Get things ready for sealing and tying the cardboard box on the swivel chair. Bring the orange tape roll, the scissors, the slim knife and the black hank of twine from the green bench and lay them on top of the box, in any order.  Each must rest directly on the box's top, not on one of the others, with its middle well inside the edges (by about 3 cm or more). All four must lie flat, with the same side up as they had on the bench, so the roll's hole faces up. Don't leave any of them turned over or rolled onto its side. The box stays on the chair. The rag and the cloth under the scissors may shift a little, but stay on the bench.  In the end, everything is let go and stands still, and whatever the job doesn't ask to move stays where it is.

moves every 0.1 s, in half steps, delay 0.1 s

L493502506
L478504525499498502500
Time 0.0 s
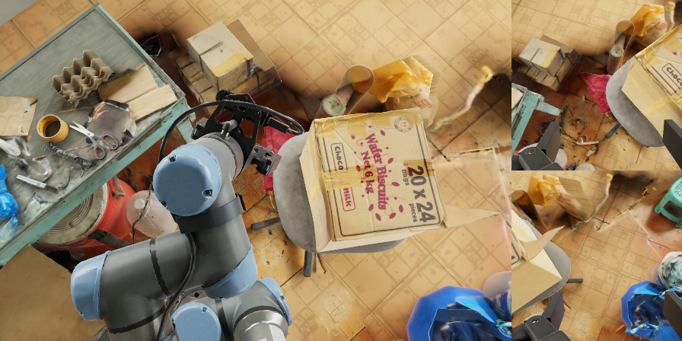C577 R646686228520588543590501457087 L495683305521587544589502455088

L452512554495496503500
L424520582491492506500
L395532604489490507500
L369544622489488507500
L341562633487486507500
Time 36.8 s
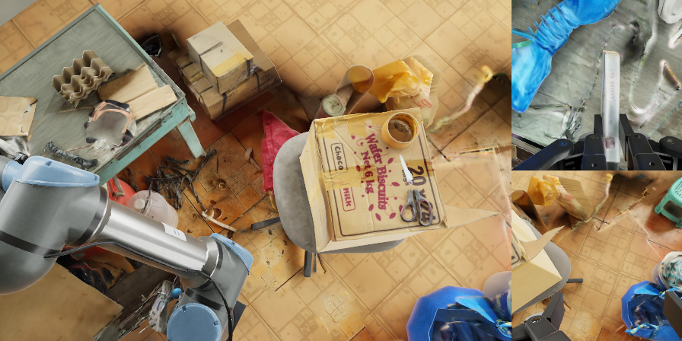C577 R646686228520588543590501457087 L327808310500600500534500594016

L504496509500502500490
L523486533500510500490
L551472569500524500490
L583454604500538500490
L616440633500550500490
L649426655500560500490
L685416666500570500490
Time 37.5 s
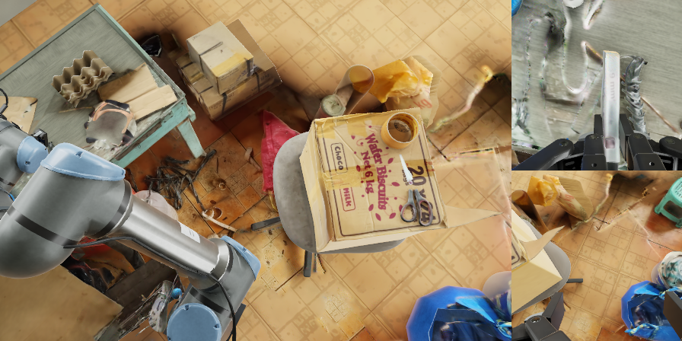C577 R646686228520588543590501457087 L344800329500600500556500583016

L720406667500580500490
L757398660500586500490
L673432599500556500490
L692428586500560500490
L734418579500570500490
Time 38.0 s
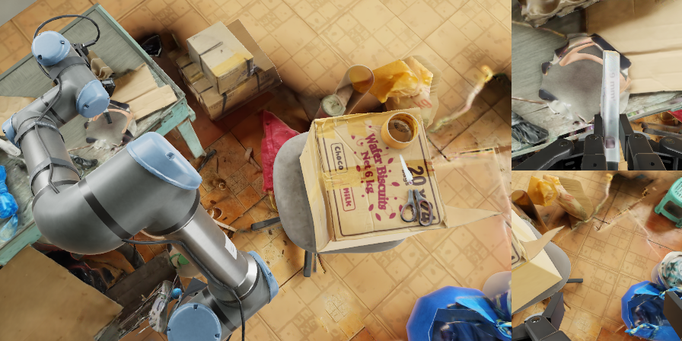C577 R646686228520588543590501457087 L391780362500600500592500539016

L713426570500564500490
L719424546500564500490
L753416526500574500490
L727424523500564500490
L723426497500564500490
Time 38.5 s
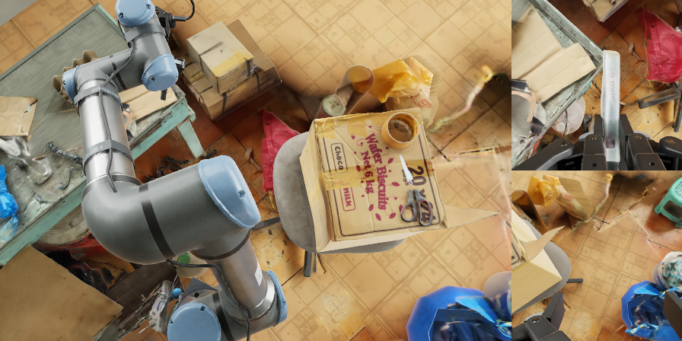C577 R646686228520588543590501457087 L450760374500600500598500480016

L747418472500572500490
L722428472500566500490
L705428452500562500490
L716426426500568500490
L693434432500560500490
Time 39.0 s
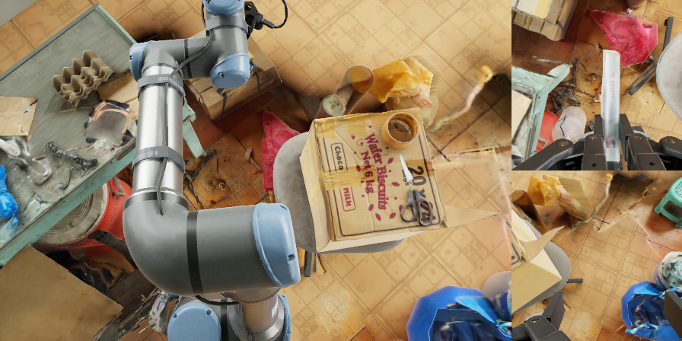C577 R646686228520588543590501457087 L498744365500600499576500435016

L671438420500556500490
L670436401500558500490
L717418360500578500490
L677428364500568500490
L642440373500558500490
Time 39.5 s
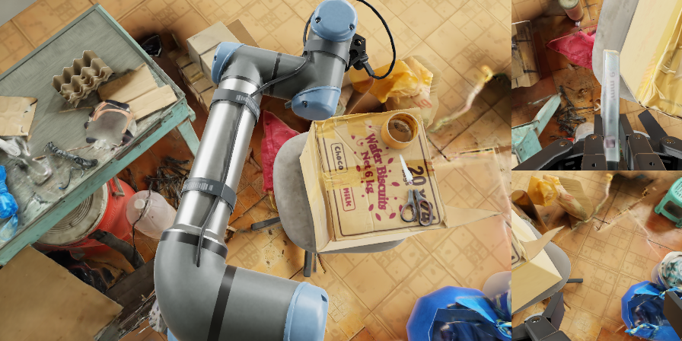C577 R646686228520588543590501457087 L539729340500600500536500407016

L610450392500546500490
L577464416500536500490
L546478448500522500490
L519490476500510500490
L505498495
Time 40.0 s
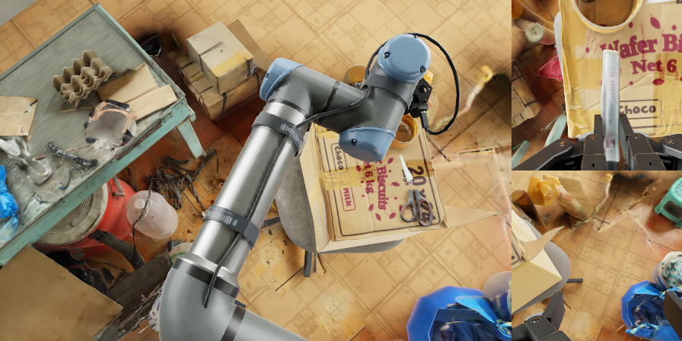C577 R646686228520588543590501457087 L555721324500600500511500401016

hold
hold
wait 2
L502528501
L503586503
L500638500
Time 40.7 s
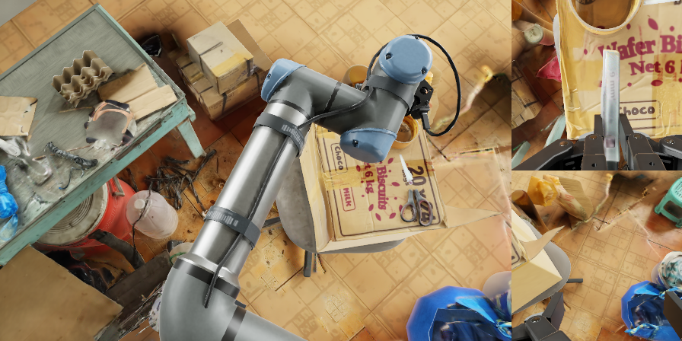C577 R646686228520588543590501457087 L556726324500600500511500401016

L499628496
L498570494
L499520498
hold
hold
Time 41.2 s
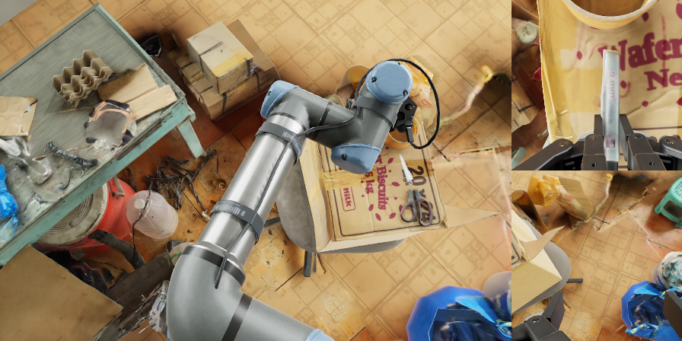C577 R646686228520588543590501457087 L556742324500600500511500401016

hold
L499504498
L499506498
L500506500
L500506500
L500506500
L500508500
L500506500
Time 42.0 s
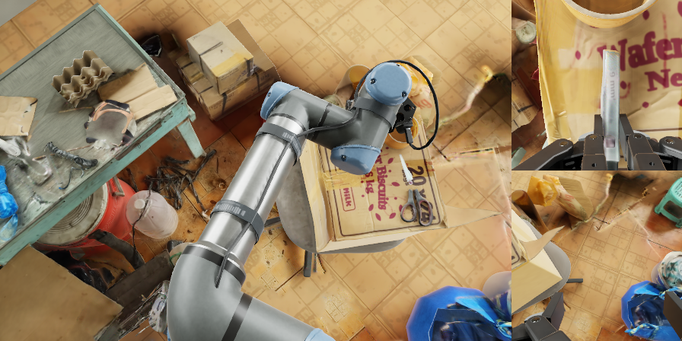C577 R646686228520588543590501457087 L556743323500600500511500401016

L500506500500500500525
L500502500500500500525
L500502500500500500525
L500500500500500500514
hold
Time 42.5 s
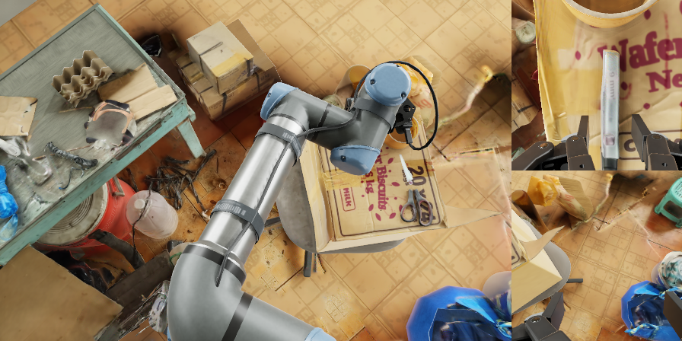C577 R646686228520588543590501457087 L555744323500600500511500401041

hold
hold
L501464502
L501398502
L501366502
L500408500
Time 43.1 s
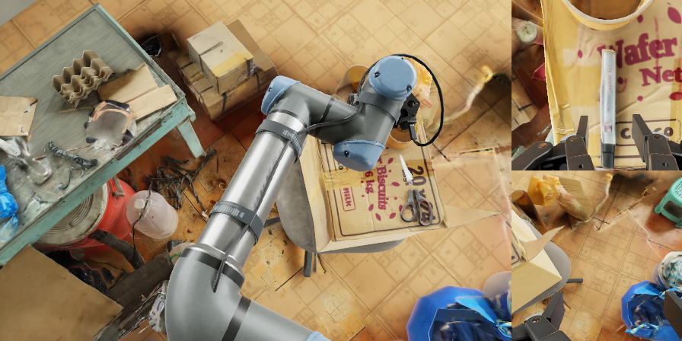C577 R646686228520588543590501457087 L556730324500600499511499401041

L499470498
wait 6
L494502508500496500500
L473512532500486500500
L443528565500470500500
L406548599500454500500
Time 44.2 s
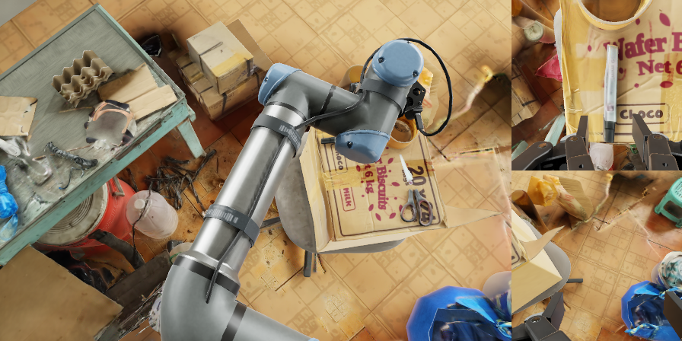C577 R646686228520588543590501457087 L551728328500600500519500402041

L371564621500440500500
L331578636500426500500
L293590640500416500500
L254602635500406500500
L222610621498400501500
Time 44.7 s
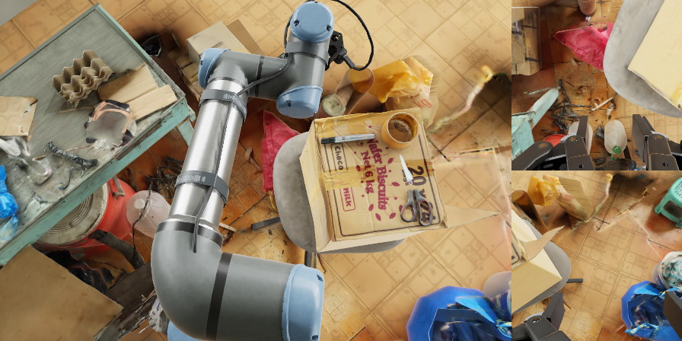C577 R646686228520588543590501457087 L512745358500600501570500428041

L314574570498434501500
L298576551498432499500
L259588537500420500500
L283578531500428500500
L282582506500430500500
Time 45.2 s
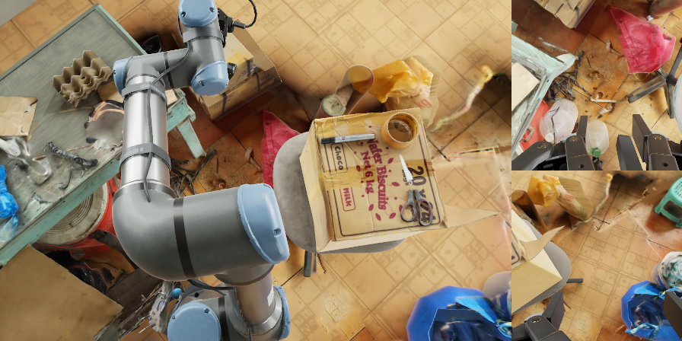C577 R646686228520588543590501457087 L458765371500600500599500485041

L253590482500422500500
L280580482500430500500
L293578460500432500500
L280586436500424500500
L302576439499434498500
